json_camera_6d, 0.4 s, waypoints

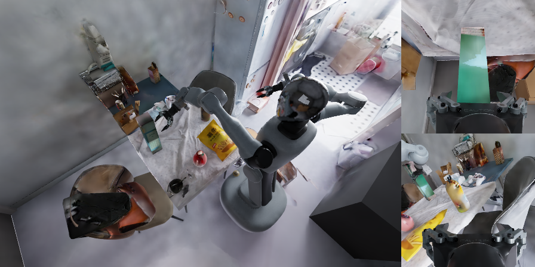R 429 -299 1366, -89 26 38, 18 -57 80, 101. L -285 -46 1195, -70 70 14, 59 67 -45, 94. Camera 1201, 0 -54 -84
{"right": {"position": [0.429, -0.299, 1.366], "rotation": [-0.422, -0.780, -0.462, 0.176, -0.571, 0.802], "gripper": 0.101}, "left": {"position": [-0.285, -0.046, 1.195], "rotation": [0.412, 0.229, 0.882, 0.589, 0.672, -0.449], "gripper": 0.094}}

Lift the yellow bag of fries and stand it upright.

{"right": {"position": [0.295, -0.220, 1.366], "rotation": [-0.524, -0.838, -0.152, 0.024, -0.193, 0.981], "gripper": 0.101}, "left": {"position": [-0.285, -0.046, 1.195], "rotation": [0.411, 0.228, 0.882, 0.589, 0.672, -0.448], "gripper": 0.095}}
